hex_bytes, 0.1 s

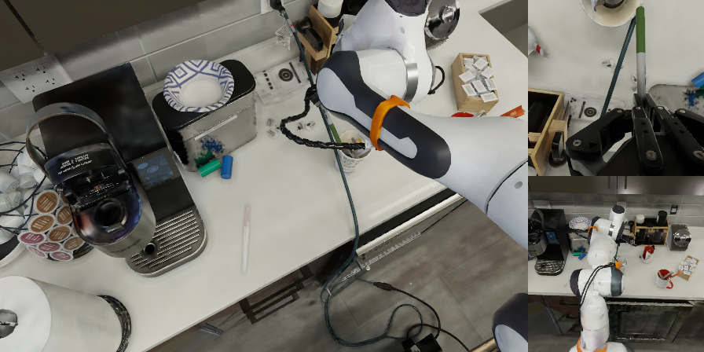R 131 689 530, -21 96 20, -77 -4 -64, 9. Camera 902, 0 90 43, 100 0 0

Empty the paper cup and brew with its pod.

83385781D806831852FEB
